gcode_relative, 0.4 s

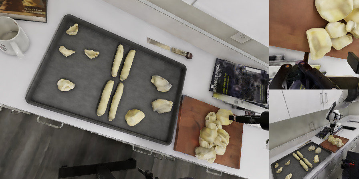R 439 -485 112, 15 14 -98, 5 99 15, 74. Camera 449 200 724, 19 -32 -93, -7 -95 32

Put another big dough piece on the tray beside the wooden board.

G91 G1 X-4.3 Y-9.8 Z0.2 A0.0 B-0.4 C1.2 S73.8
